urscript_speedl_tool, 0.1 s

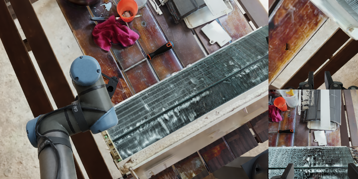R 364 697 294, -21 89 41, 88 -1 48, 88. L -164 1026 224, -13 99 5, -36 0 -93, 21. Camera 1109, 0 98 21, 100 0 0

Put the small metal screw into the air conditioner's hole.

speedl(in_tool([0.000, 0.000, 0.000, 0.00, 0.00, 0.00]), a=5) # right
rq_move(0) # right
speedl(in_tool([0.018, -0.069, 0.026, 0.01, 0.01, 0.10]), a=5) # left
rq_move(191) # left
